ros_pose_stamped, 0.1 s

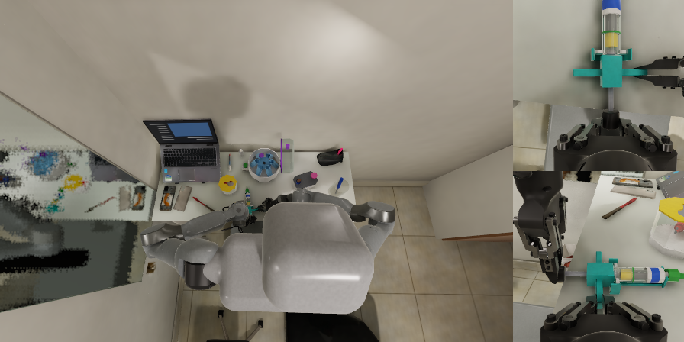R 277 70 16, -10 75 -65, 99 14 1, 10. L 202 102 18, 1 -13 -99, 14 -98 13, 25. Camera 29 41 1296, 36 2 -93, 2 -100 -2
right_pose: {position: {x: 0.2769, y: 0.0698, z: 0.0157}, orientation: {x: -0.594, y: -0.687, z: -0.277, w: 0.314}}
right_gripper: {position: 0.0099}
left_pose: {position: {x: 0.2024, y: 0.1024, z: 0.0184}, orientation: {x: 0.995, y: 0.072, z: 0.000, w: 0.067}}
left_gripper: {position: 0.0248}

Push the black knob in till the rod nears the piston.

right_pose: {position: {x: 0.2766, y: 0.0698, z: 0.0159}, orientation: {x: -0.594, y: -0.687, z: -0.276, w: 0.314}}
right_gripper: {position: 0.0000}
left_pose: {position: {x: 0.2061, y: 0.1022, z: 0.0194}, orientation: {x: 0.995, y: 0.074, z: 0.005, w: 0.069}}
left_gripper: {position: 0.0000}
